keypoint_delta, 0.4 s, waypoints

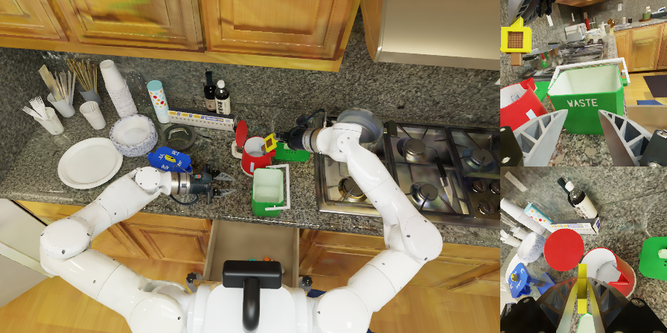R 106 852 691, -58 61 55, 80 54 25, 9. L -51 957 553, 93 32 17, 11 21 -97, 34. Camera 1113, 1 83 55, 100 -1 0

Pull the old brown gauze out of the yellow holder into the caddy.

R524516495483480492465473492 L522474521502488532494479518
